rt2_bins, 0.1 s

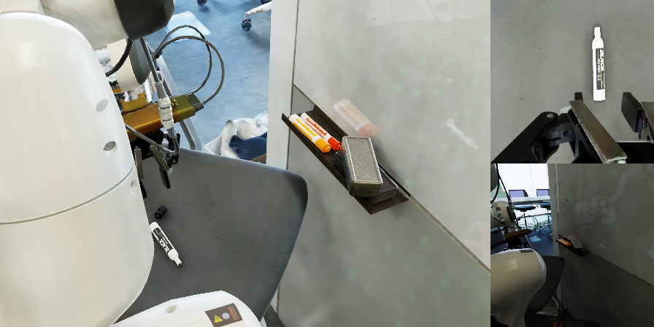R 450 243 89, -13 -23 -97, -78 62 -4, 44. Camera -151 -167 765, 70 27 -66, 36 -93 0

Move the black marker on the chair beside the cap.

0 128 130 127 128 129 128 128
